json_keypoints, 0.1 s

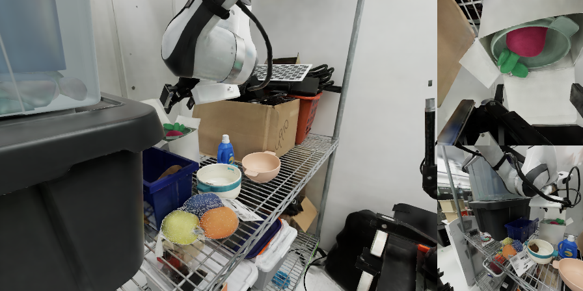R 899 -58 217, 68 -5 -74, 6 100 0, 71. Camera 344 340 360, 65 -67 -37, -72 -69 -1
{"arm": {"points": [817.8, -52.4, 305.6, 896.0, -103.4, 217.5, 901.8, -12.4, 217.1]}}

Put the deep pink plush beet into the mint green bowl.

{"arm": {"points": [820.0, -52.0, 305.9, 898.5, -102.7, 218.1, 904.4, -12.3, 217.9]}}
